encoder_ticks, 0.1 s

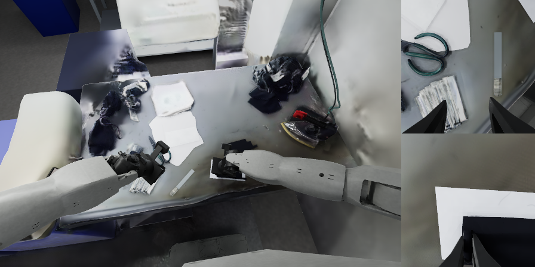R joints -32 -38 79 89 -119 -11 -51, 442 -74 19, 19 15 -97, -26 -95 -20, 9. L joints 49 61 -92 -111 67 40 -12, 439 173 158, 26 -29 -92, -75 -66 -1, 43. Torso joints -81. Base. Head -8 61. Camera 170 50 886, 48 -7 -88, -14 -99 0
1686,1620,2947,3064,696,1928,1464,9,2609,2740,998,787,2814,2499,1907,43,-81,0,0,2048,1952,2738

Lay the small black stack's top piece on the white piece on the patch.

1659,1624,2970,3060,689,1937,1466,0,2609,2740,998,787,2814,2499,1907,45,-81,0,0,2048,1952,2739
